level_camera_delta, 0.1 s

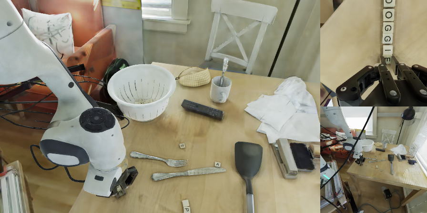R -144 667 311, -2 100 1, 85 1 53, 17. Camera 680, -2 69 72, 100 3 0

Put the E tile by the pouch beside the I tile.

R500500500500500500483
